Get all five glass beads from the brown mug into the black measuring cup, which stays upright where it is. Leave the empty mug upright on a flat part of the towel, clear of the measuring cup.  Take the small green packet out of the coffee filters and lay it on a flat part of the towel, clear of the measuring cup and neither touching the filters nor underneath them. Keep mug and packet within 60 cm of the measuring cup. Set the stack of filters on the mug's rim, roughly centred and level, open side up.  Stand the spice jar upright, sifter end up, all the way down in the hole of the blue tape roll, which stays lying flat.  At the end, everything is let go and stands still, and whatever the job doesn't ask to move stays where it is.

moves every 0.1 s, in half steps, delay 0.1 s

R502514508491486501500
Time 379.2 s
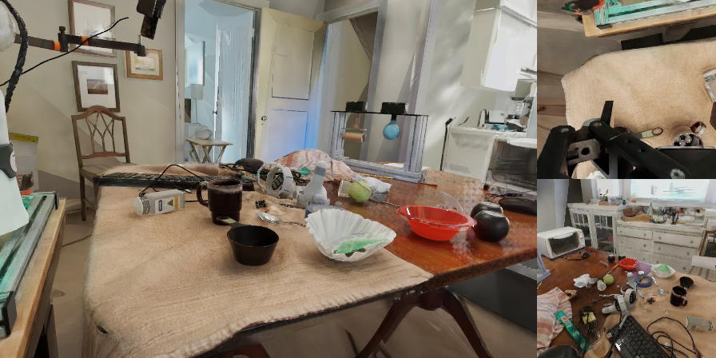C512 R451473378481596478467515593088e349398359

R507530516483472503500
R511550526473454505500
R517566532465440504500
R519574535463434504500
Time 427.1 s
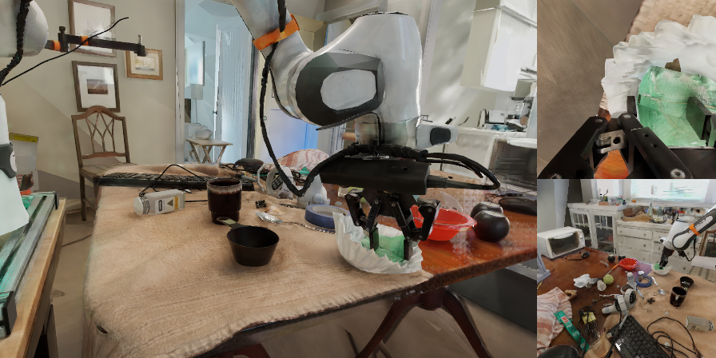C512 R555553370521597510425510566047e446426347

R489512502505496504460
R483516503506496506463
R483514503506496506463
R483514503506496506463
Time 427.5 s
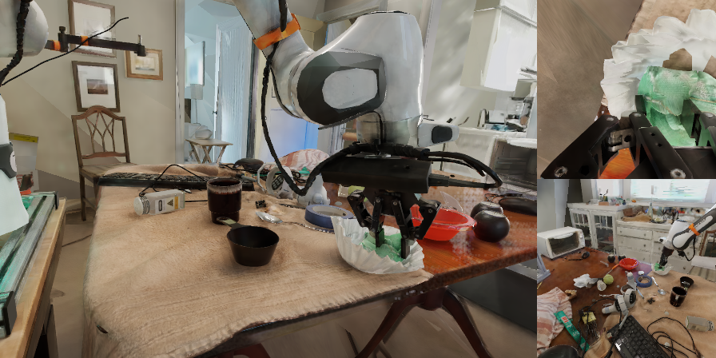C512 R556553370522597510425510566037e446426347

R483514503506496506490
R483514503506496506490
R483514503506496506490
R483514503506496506490
R483514503506496506490
R483514503506496506490
R483514503506496506490
R483514503506496506490
R483514503506496506490
R483514503506496506490
R483514503506496506490
R483514503506496506490
R483514503506496506490
R483514503506496506490
R483514503506496506490
R483514503506496506490
R483514503506496506490
R483502503506496506490
R483492503506496506490
R482474501506496506490
R480456502506496506490
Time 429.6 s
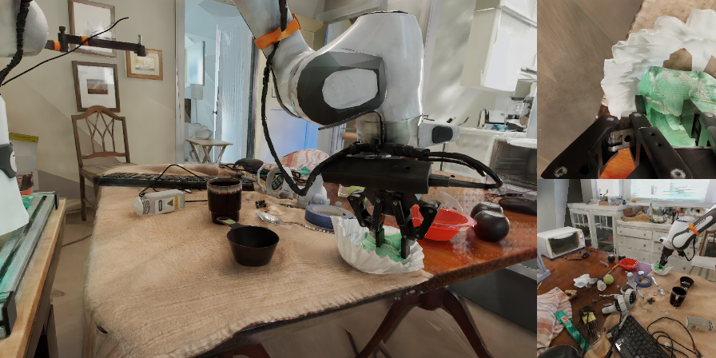C512 R556553370522597511425509566037e446426347

R480418502503494505490
R480382502503494505490
R479370501500494504490
R475372501500496504490
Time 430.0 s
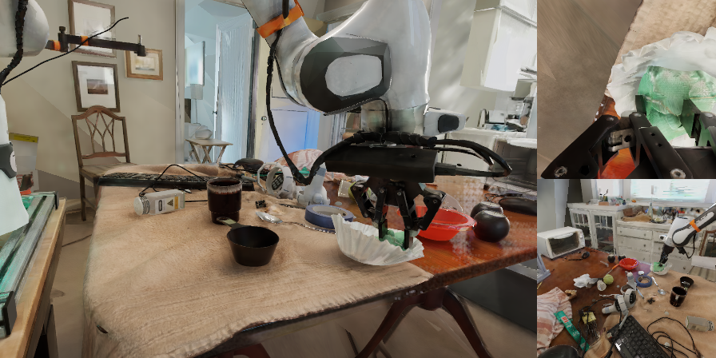C512 R557547370521597512425508566037e444424346

R472404503500496504490
R468438505500494504490
R465462504500494504490
R465474504501494506490
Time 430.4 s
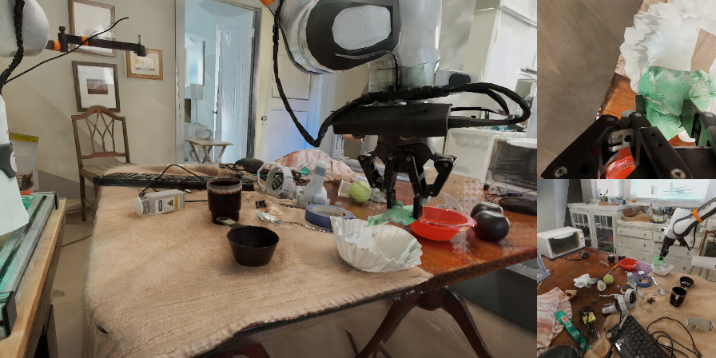C512 R558536369522597512425509566037e440419348

R465476504501494506490
R468474505501494506490
R472472503
R478476502
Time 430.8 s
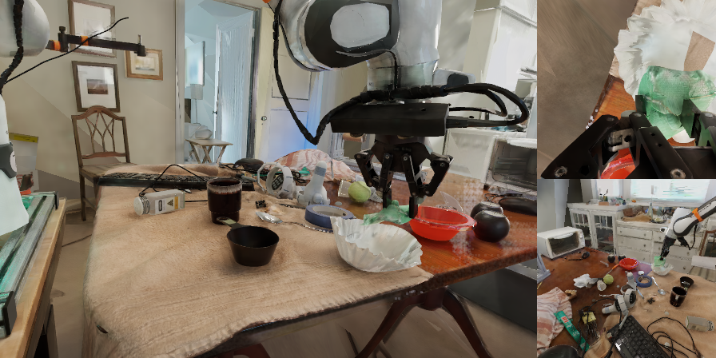C512 R556535370519597513424506565037e439418348

R486482499
R493492500
hold
R503504501
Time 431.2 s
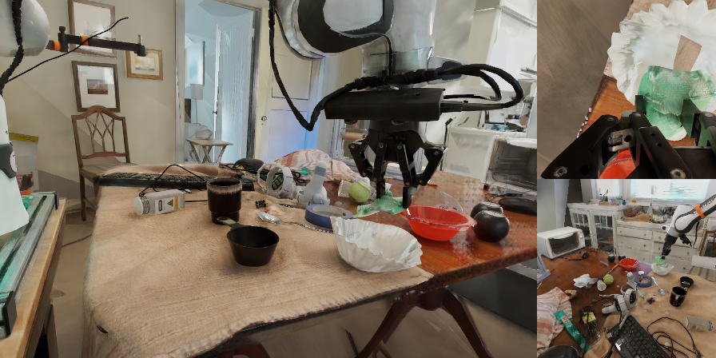C512 R553532370518598513423506564037e437415348

R505506501
R507504500
R507504500
R507504500
R507504500
R507504500
R507504500
R507504500
R507502500
R509502499
R509500499
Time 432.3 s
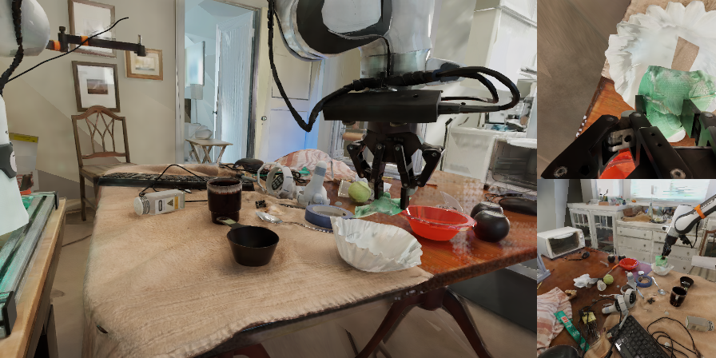C512 R552533370518598513423506564037e437415348

R507500500
R504500500
hold
hold
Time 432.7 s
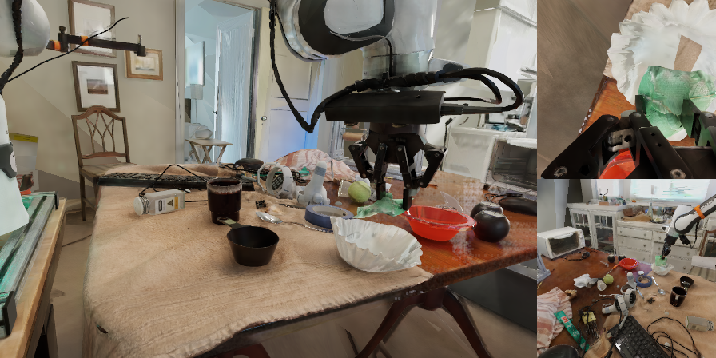C512 R553533370518597513424506564037e437415348

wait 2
R482486492499516503490
R461470486501530509490
R428450473500550516490
R395434460497564523490
R354426447495568526490
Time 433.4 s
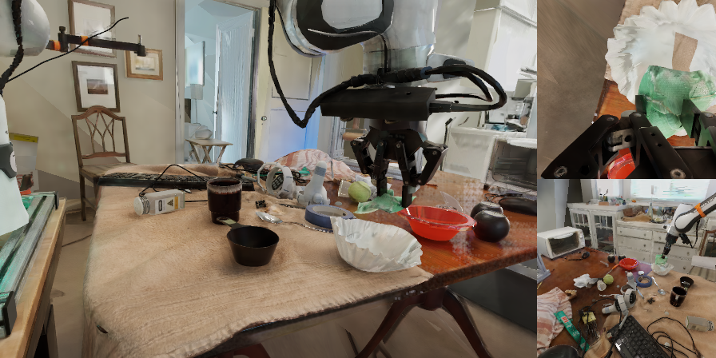C512 R552530369517598513434501575037e435413349

R326426438495568526490
R303444431493556523490
R291462426493546520490
R288490429494526517490
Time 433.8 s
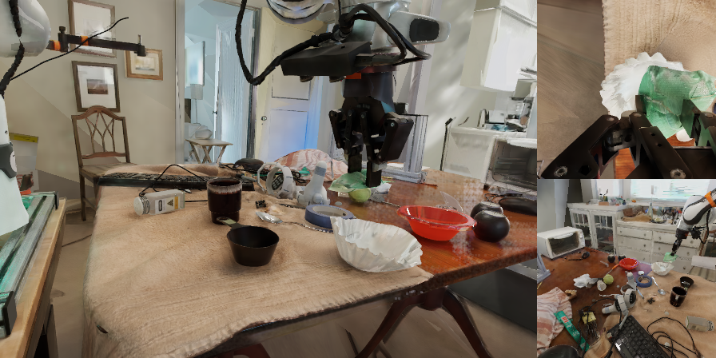C512 R534522361510599511458494591037e422402355

R289510430498512515490
R296534435500488512490
R307550438503472505490
R322568443507454503490
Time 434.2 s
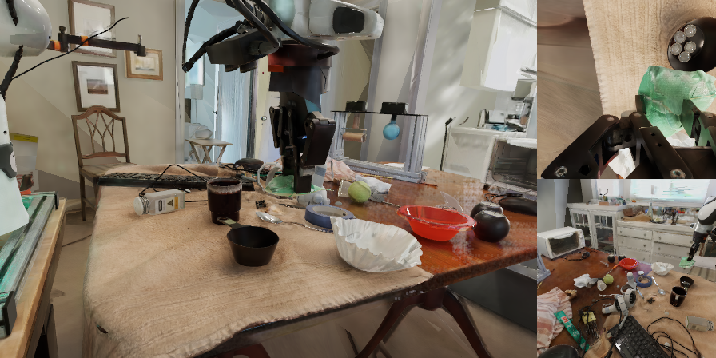C512 R509525351504599512462490592037e409395362

R336580447509444499490
R357598455512438500490
R373612462513436499490
R411612476509450499490
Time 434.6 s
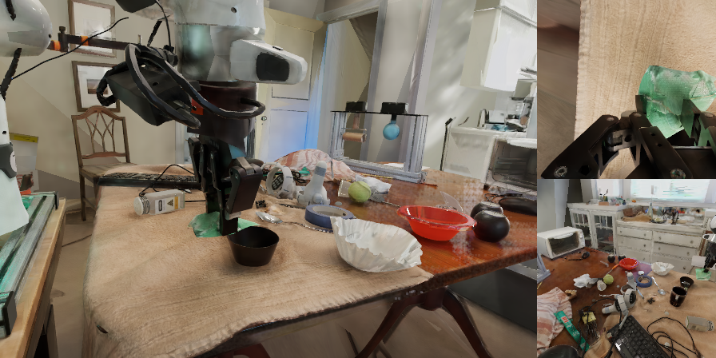C512 R486537343498598518438485577037e406394361

R445608491507466500490
R474582499504482500490
R487558501503490501490
R493532500500494500490
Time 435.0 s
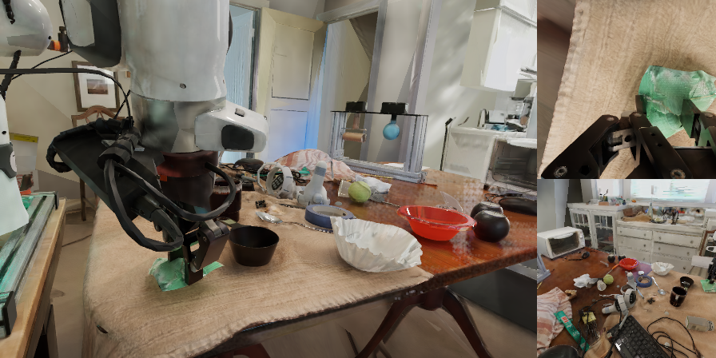C512 R478552341496597522427482566037e412397353

R495512496
R497502495
R497500495
R495500496
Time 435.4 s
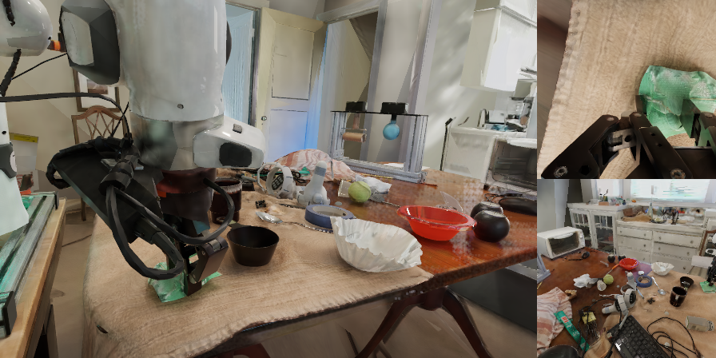C512 R477555341496597523426482565037e414399351

R495500496
R495500496
R495500499
R495500499
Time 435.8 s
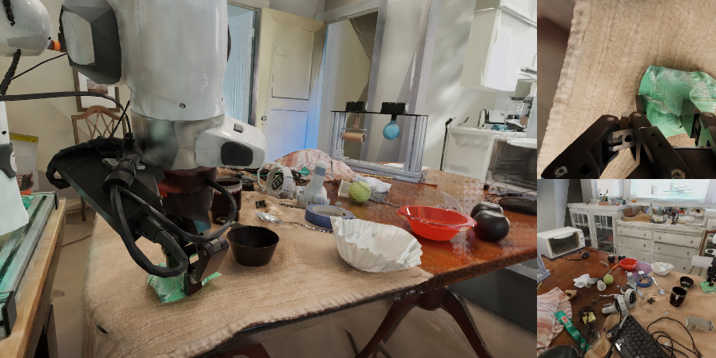C512 R477555341496597522425482564037e414399351

R496500498
R495500499
R495500499
R496500500
R496500500501500502525
R496500500501500502525
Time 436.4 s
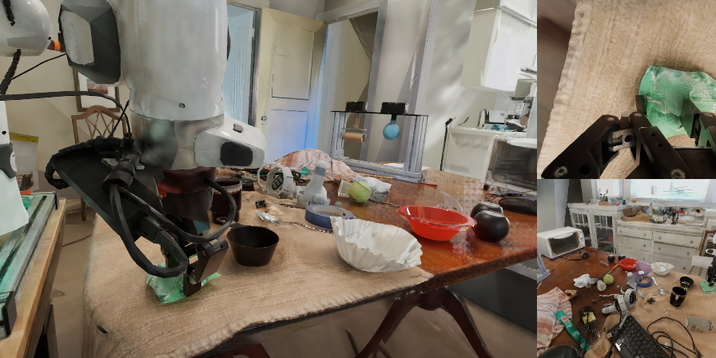C512 R477555341495598522425482564037e414399351

R496500500501500502525
R497500502501500502518
R498500504501500502509
R500498504
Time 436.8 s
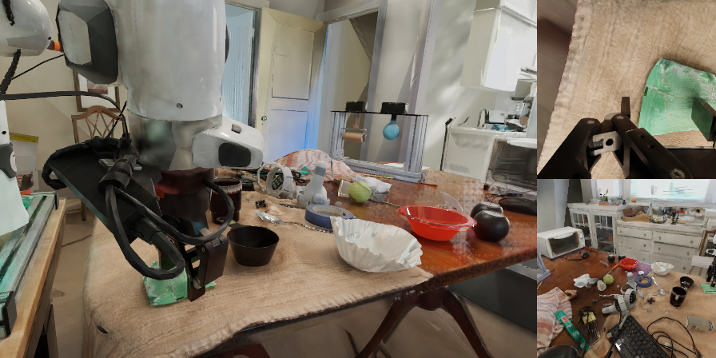C512 R477555340495598522425482564061e414399350

R500498504
R500498504
hold
hold
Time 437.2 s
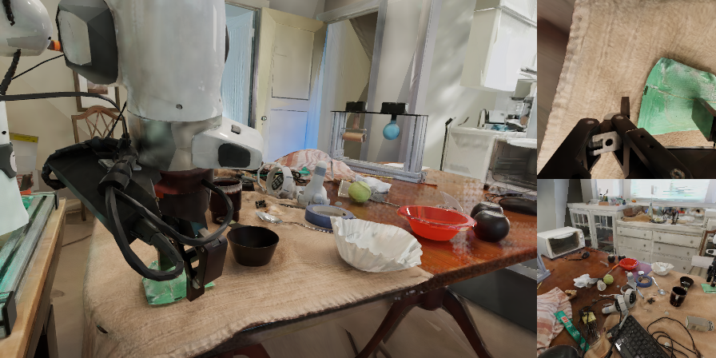C512 R476555340495597522425482564061e414399351

R504498502
R504498502
R508466502499498498500
R512432505
R548420522494480485500
R582418540488464472500
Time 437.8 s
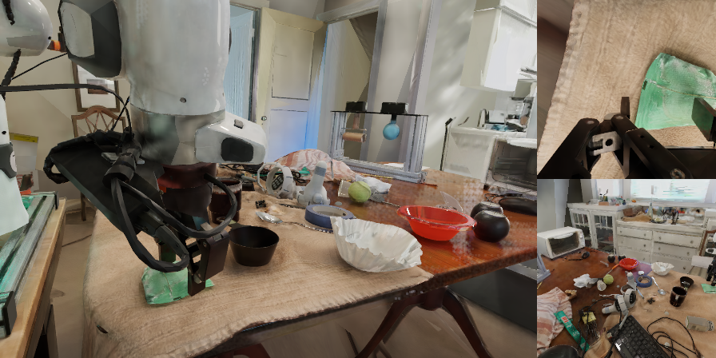C512 R478552341494597522424482562061e412398352

R607434559486452464500
R617452568484446458500
R623466566485444455500
R623474562485444455500
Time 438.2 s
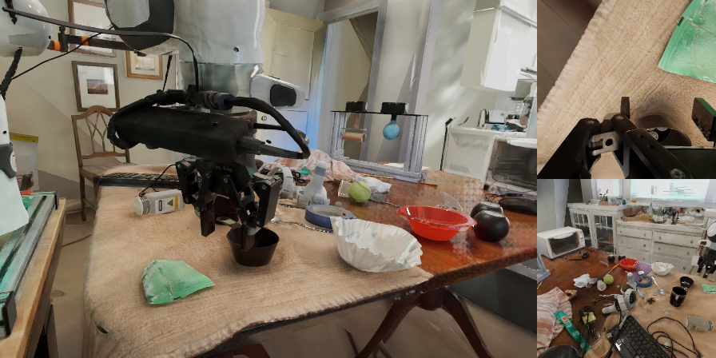C512 R492542349506599514410499544061e410395359

R627480557486444457500
R631484557486442457500
R635488559486442457500
R637490558486440457500
